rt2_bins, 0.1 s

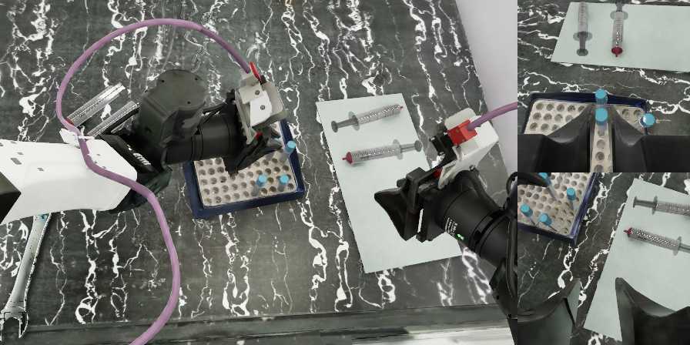R 257 -243 166, 73 46 -51, 53 -85 -1, 37. L 346 -92 110, 33 -92 -23, -94 -33 -4, 14. Camera 23 15 703, 41 -13 -90, 1 -99 14

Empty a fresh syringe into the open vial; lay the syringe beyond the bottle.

0 128 128 128 128 128 128 154 128 128 128 128 128 128 255
